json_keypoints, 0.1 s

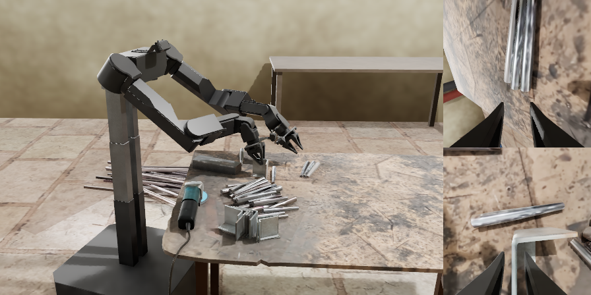R 516 67 63, 41 0 -91, 2 -100 0, 23. L 645 225 78, 69 0 -72, -72 0 -69, 30. Camera 969 -1739 804, -31 89 -34, 94 33 0
{"right": {"points": [466.3, 66.3, 172.8, 515.3, 88.3, 63.4, 516.0, 45.4, 63.5]}, "left": {"points": [562.3, 224.9, 165.1, 626.7, 224.7, 60.8, 663.3, 224.7, 95.5]}}

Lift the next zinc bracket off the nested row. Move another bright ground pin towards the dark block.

{"right": {"points": [467.2, 63.5, 206.8, 518.6, 86.5, 98.6, 519.3, 42.7, 98.5]}, "left": {"points": [563.3, 210.7, 162.4, 626.8, 210.0, 57.4, 664.6, 209.9, 93.0]}}
